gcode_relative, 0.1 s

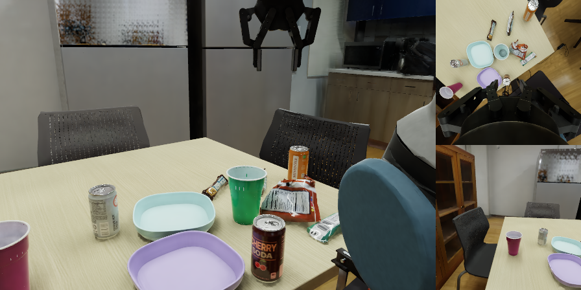R 395 -71 366, 0 -1 -100, -69 -73 1, 53. Camera 17 401 389, 72 -63 -28, -66 -75 0

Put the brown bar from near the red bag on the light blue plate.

G91 G1 X17.6 Y-17.6 Z-16.8 A0.0 B0.0 C-0.8 S53.0
